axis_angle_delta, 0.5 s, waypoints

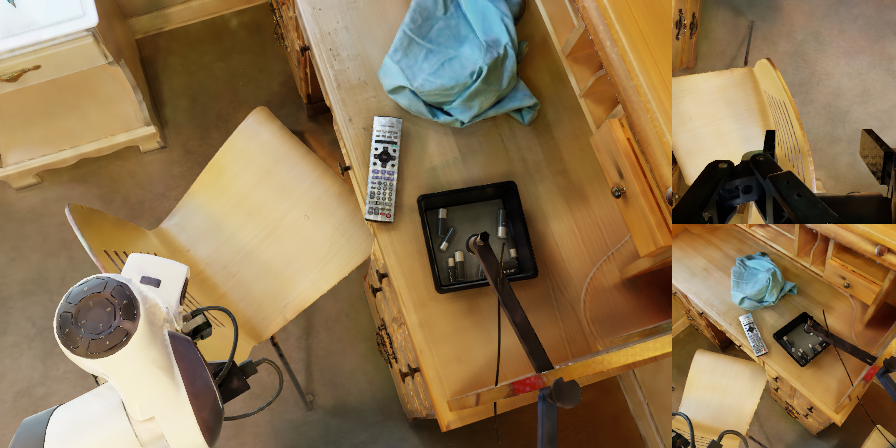R 423 130 325, 1 6 -100, -28 96 5, 63. Camera 290 -54 1265, 24 -7 -97, -28 -96 0

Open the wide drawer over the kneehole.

position: 13.1 -9.2 -14.6; rotation: -0.46 0.20 0.87 32.8; gripper: 6.4
